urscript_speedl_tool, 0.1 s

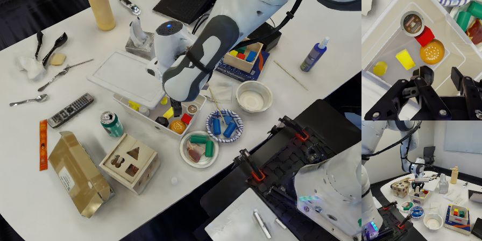R -18 765 432, 3 99 -12, 19 -13 -97, 48. Camera 896, 0 89 45, 100 0 0

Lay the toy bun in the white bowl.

speedl(in_tool([0.002, -0.007, 0.130, 0.00, 0.00, 0.00]), a=5)
rq_move(63)
